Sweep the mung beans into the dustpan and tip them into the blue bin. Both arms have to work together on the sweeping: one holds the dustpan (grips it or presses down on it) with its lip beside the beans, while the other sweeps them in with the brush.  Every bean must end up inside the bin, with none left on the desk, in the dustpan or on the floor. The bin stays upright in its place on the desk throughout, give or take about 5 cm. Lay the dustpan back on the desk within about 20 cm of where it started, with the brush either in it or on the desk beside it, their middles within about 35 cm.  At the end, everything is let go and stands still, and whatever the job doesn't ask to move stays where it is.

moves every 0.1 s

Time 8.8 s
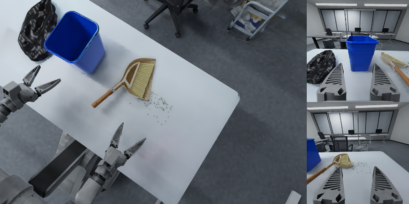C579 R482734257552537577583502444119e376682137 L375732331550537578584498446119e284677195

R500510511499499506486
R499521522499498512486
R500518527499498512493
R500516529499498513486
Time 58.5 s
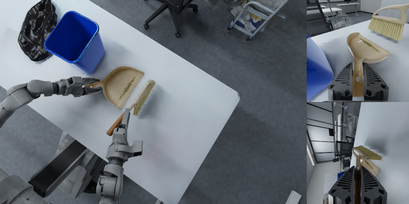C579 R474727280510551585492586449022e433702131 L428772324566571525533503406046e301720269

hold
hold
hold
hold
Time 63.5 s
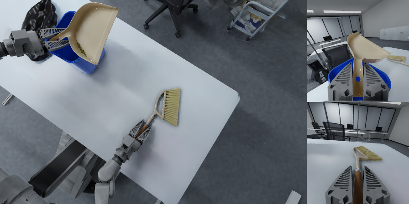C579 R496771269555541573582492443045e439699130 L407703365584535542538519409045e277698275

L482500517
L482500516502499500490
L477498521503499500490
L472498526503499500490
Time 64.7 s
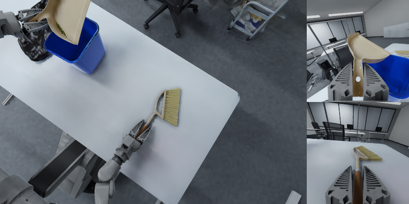C579 R496771269555541573582492443045e439699130 L381702389582532548541526412045e273692274

L481496518502500500490
L485495515503500500490
L487496512
L489496510
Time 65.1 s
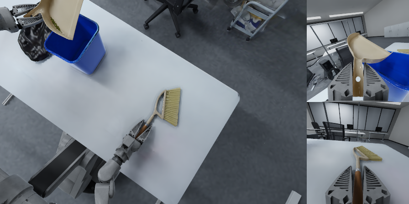C579 R496771269555541573582492443045e439699130 L376701394582532548541527413045e272691276

L491497509502499500490
L493497508
L494497506
L494497505
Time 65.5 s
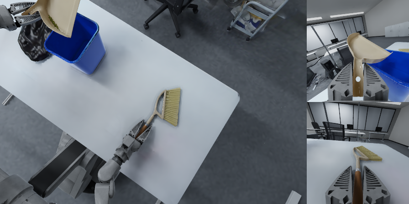C579 R496771269555541573582492443045e439699130 L373701396581531550542528414045e272690276

L495496505
L496497505
L497497503
L498497502
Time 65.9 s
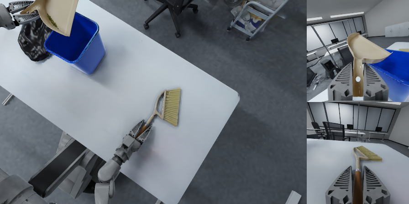C579 R496771269555541573582492443045e439699130 L372701398581531550542528414045e272690277

L497497502
L498497502
L499498502
L500498501
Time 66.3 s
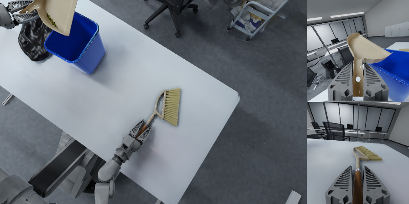C579 R496771269555541573582492443045e439699130 L371701398581531550542528414045e272690277

hold
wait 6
R496492495 L501492500505501505490
R491483489 L502485500509501510490
R488473486500500500508 L504481498510502512490
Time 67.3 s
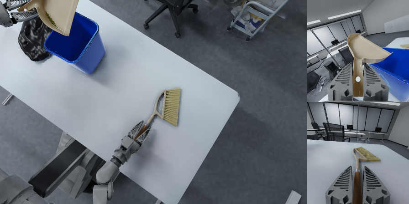C579 R495766267556540573581491442046e439696127 L372696398579533551538539416045e271687278

R486469486500500501508 L504484498509501511490
R488478490499499501505 L502490499506501508490
R489479491499499501518 L502491499505500507490
R491471490499500501517 L502490499505500507490
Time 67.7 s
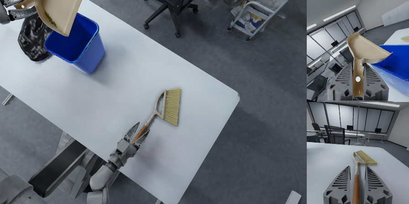C579 R492755263556540573581491443063e439687122 L373691397576537553531551420045e270682279

R489467490500500502510 L504489498506501508490
R489476491500499502505e491479488 L505488498506501510490
R491485493e490485491 L506487497506500512490
R494493496 L508488497505500513490
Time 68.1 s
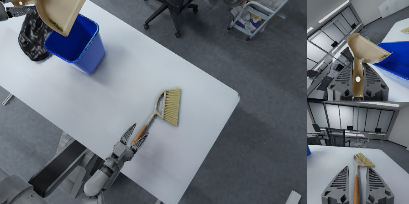C579 R490746260555541573582492443070e437680118 L376686397571543556522562425045e269675282

R496497499 L509489497504500514490
R498498500 L510489498504499514490
R499498501 L511489498504499514490
R499498501 L512489498504499513490
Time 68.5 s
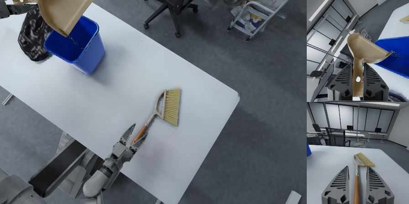C579 R489746260555541573582492443070e437680118 L380682396562552559510569428045e270663289

R499498501 L512489498503499512490
L509493498502499509490
L507495498502500507490
L506498498501500506490e507488509
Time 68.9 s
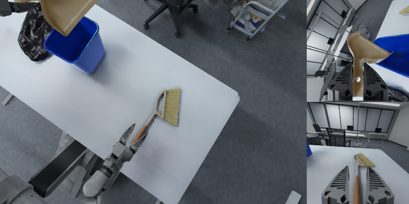C579 R489745260555541573582492443070e437679118 L383679395555558561501572431045e273653293

L505498498501499505490e507490509
L505491500502499504490
L504493501502499504490
L502498500
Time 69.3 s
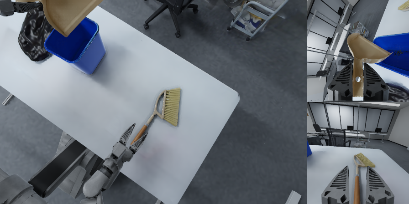C579 R489745260555541573582492443070e437679118 L385677394551559562497573432045e276648296

L502498501501499502490
L503498500501499503490
L502498500e505496505
Le503502504
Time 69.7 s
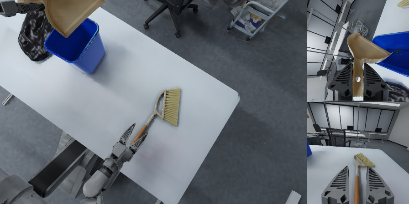C579 R489745260555541573582492443070e437679118 L387678394549561562494573432045e277645297

L500493501
L499497502
L498501501
L498501501
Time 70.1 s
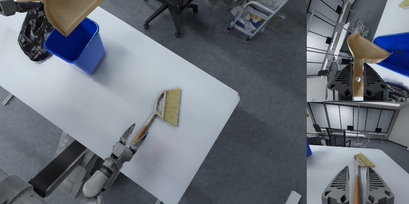C579 R489745260555541573582492443070e437679118 L387677394549560563495574433045e278646298

hold
hold
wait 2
L509494496504502506490
L517490492507503511490
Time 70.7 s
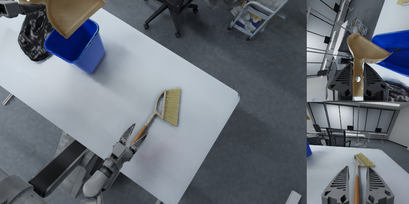C579 R489745260555541573582492443070e437679118 L388681393546563562490573433045e279645300

L515478494508503508490
L516467497509503506490e512493518
L516466496509503505490
L516466495509503504490
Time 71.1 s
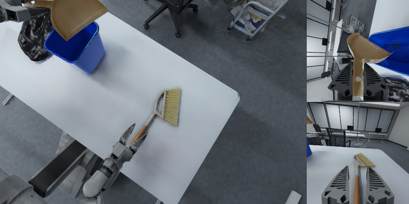C579 R489745260555541573582492443070e437679118 L392680390541564565479576438045e284642306

L514467496509502504490
L511473497506502501490
L510481496504502500490
L506494497502501502490
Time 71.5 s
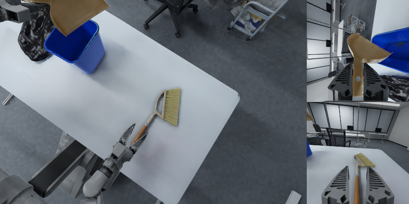C579 R489745260555541573582492443070e437679118 L396673390540561569475579444045e288642311

L506497496501501503490
L506494497502501502490
L506494496502501502490
L506496496502501502490e505492505
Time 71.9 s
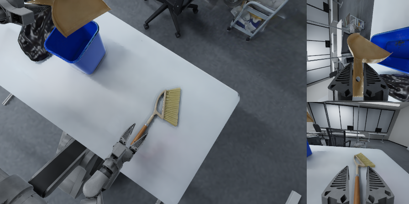C579 R489745260555541573582492443070e437679118 L398673388538562569470579446044e291642314

L504493498
L501490501
L499497501
hold
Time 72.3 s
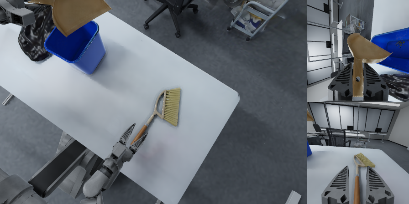C579 R489745260555541573582492443070e437679118 L399671388538560570470580448044e290640314

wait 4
L494503502495499494490
L487506504490497487490
L479515508488495486490
L479530505486496487490
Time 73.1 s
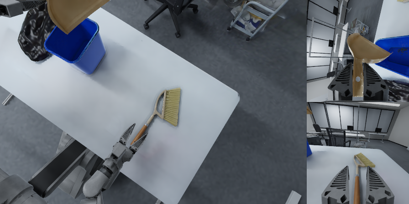C579 R489745260555541573582492443070e437679118 L395667390546558567485580441044e284642306

L482540501483496485490e486555489
L481542500481496482490e487570491
L479548499479495480490e488573489
L483550497480496482490
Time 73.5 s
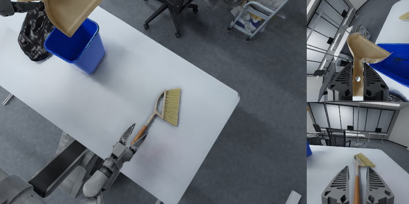C579 R489745260555541573582492443070e437679118 L389675391556557559507568427044e280661302

L491538493484497484490
L495528493486497484490
L497525492486497484490e497536483
L498524491487497484490e497533481
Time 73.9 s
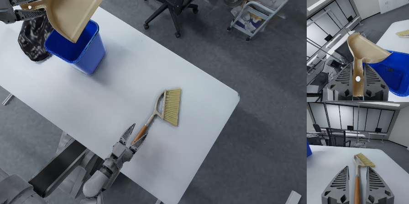C579 R489745260555541573582492443070e437679118 L388684388567554551523551417044e279678297

L507522487489496488490
L520520479490496492490
L519510482494498495490
L519504484497499497490
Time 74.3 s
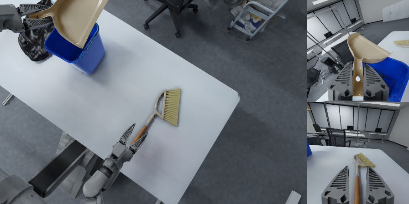C579 R489745260555541573582492443070e437679118 L394690381570552549532538413044e281685296

L524506481497498498490
L529505476496498498490
L519500485e505495509
L518500487498499499490
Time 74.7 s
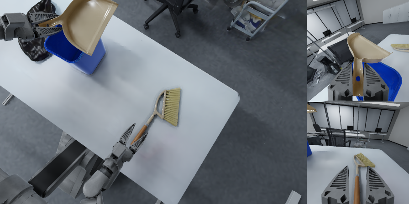C579 R489745260555541573582492443070e437679118 L404693373571553547533533412044e285686300

L522503484498498500490
L526506481497496500490e495464512
L519504486498497500490e497471510
L522502484498497499490e505479514
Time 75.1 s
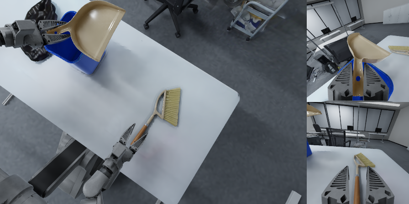C579 R489745260555541573582492443070e437679118 L412696366570555546535529411044e283676303

L526501483498497499490
L529498483498497498490
L519492492499498498490e504479511
L520492492499498497490e497464507
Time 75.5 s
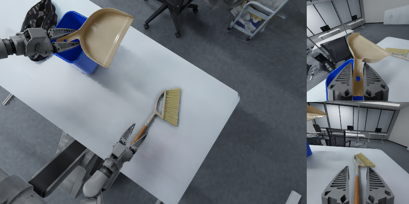C579 R489745260555541573582492443070e437679118 L421698358569557545538525411044e288672310

L524500487498497498490
L528500482498497498490
L520490491500498497490
L522488490499498496490e513487513
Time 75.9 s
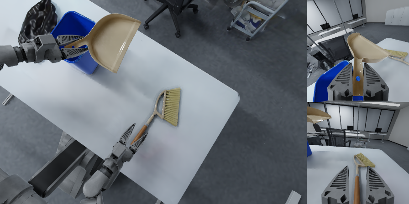C579 R489745260555541573582492443070e437679118 L430701352568558545540522411044e293664315

L528498482497498497490e522491519
L531494481498497497490
L524488489499498496490
L526491485498499496490e517478514
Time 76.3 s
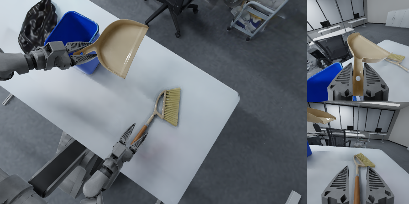C579 R489745260555541573582492443071e437679118 L439704344567559544543517411044e302662322

L528500480497498497490e519453517
L531489485499497496490
L524478497501497495490e521445512
L523487496500495495490e527443511
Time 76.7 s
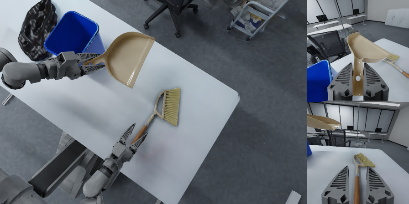C579 R489745260555541573582492443071e437679118 L446710336566563542545512411044e311645328

L524495493500494495490
L524500490499494496490e551432505
L520508493499493497490e560433500
L517513498500492497490e567440494
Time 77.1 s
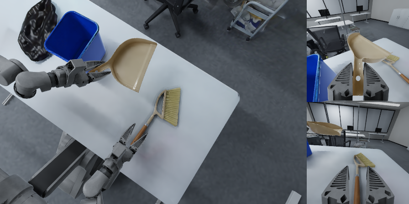C579 R489745260555541573582492443071e437679118 L450719331562565543552507415044e327627330

L516515498500493497490e570453489
L514504497501497497490
L513511492499497498490
L509526491497495500490e551493489
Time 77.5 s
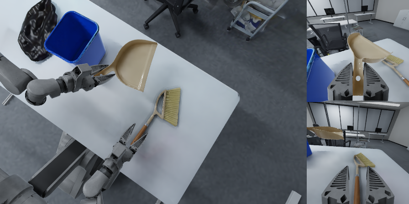C579 R489745260555541573582492443071e437679118 L453726329560565547558505419044e347617327

L509533489496494501490
L509519492498497500490
L507523491498497500490e534506491
L506531492497495500490e539512489
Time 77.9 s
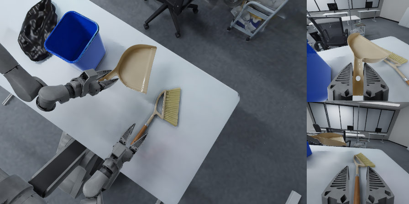C579 R489745260555541573582492443071e437679118 L455736327556567549563503423044e363618323

L508536489496495500490
L506523491497498500490
L503525494e524511490
L504531497499499499490e529516488
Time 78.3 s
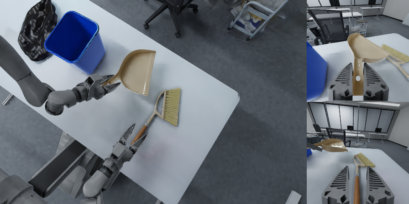C579 R489745260555541573582492443071e437679118 L456747325553569549566502425044e374624320

L506536495499499499490
L505525494
L503524495
L504525498e521515488
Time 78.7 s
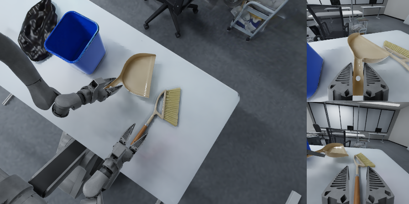C579 R489745260555541573582492443071e437679118 L456758324552570549567502426044e381631318

L503526498e523514484
L506518496
L505515496
L503513497
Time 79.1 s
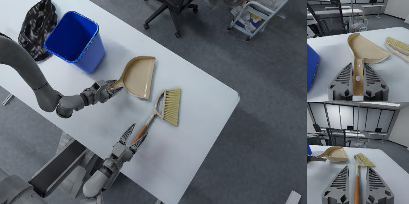C579 R489745260555541573582492443071e437679118 L456766324552570549567502426044e387636314

L504510497e515503486
L504508498e517500483
L507503498
L506502499
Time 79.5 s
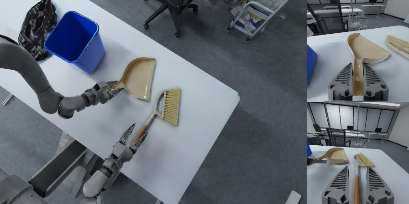C579 R489745260555541573582492443071e437679118 L456769324553570549567501426044e391637310

L504504499
L503505499e510501489
L503505499e511500487
L506500498
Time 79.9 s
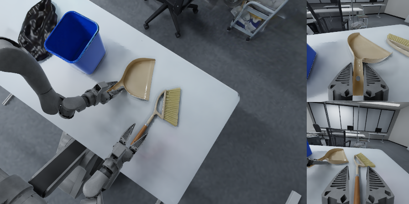C579 R489745260555541573582492443071e437679118 L456772323552570548567501426044e393638307

L505499499
L504499501
L503499500
L503499500
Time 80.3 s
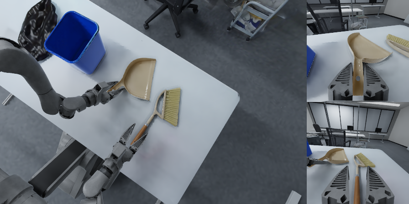C579 R489745260555541573582492443071e437679118 L457772324553570548567501425044e394638307

L502500499
hold
hold
hold
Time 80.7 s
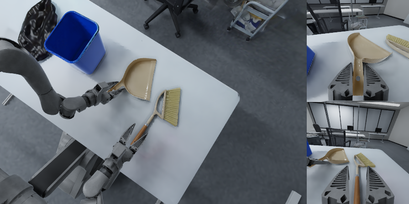C579 R489745260555541573582492443071e437679118 L457772323553569548567501425044e394638307

L500500500500500500523
L500500500500500500523
L500500500500500500517
hold
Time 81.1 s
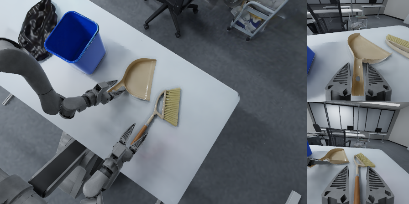C579 R489745260555541573582492443071e437679118 L457772323553569548567501425065e394638307

hold
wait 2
L496495497
L492490493
L487478489
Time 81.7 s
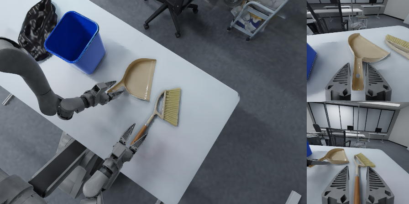C579 R489745260555541573582492443071e437679118 L455769321553570548567500426065e394636306

L485468486
L486456486
L486448487
L491456493e493457488
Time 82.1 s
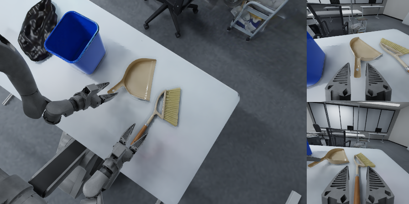C579 R489745260555541573582492443071e437679118 L449754316553570548567500426065e392623304

L494470498e496468486
L500484498
L501493498
L501498499
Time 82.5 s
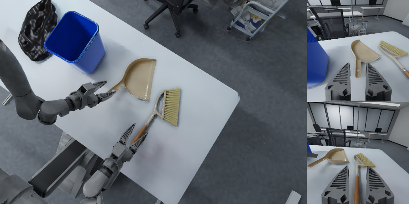C579 R489745260555541573582492443071e437679118 L448749315553569548567501426065e391617301

L500499498
L500499498
hold
hold
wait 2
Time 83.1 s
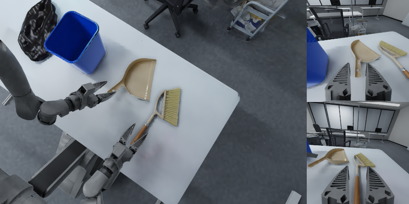C579 R489745260555541573582492443071e437679118 L448748315553569548567501425065e391616301

hold
hold
hold
hold
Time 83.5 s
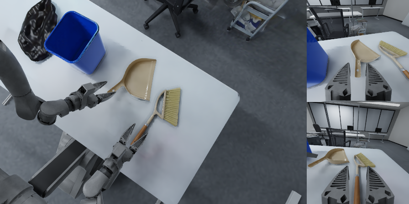C579 R489745260555541573582492443071e437679118 L448748315553569548567501425065e391616301

hold
hold
hold
hold
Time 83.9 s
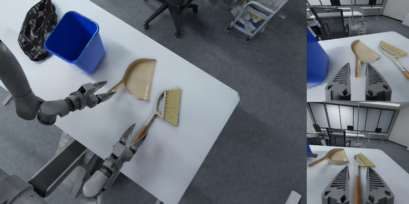C579 R489745260555541573582492443071e437679118 L448748315553569548567501425065e391616301

done
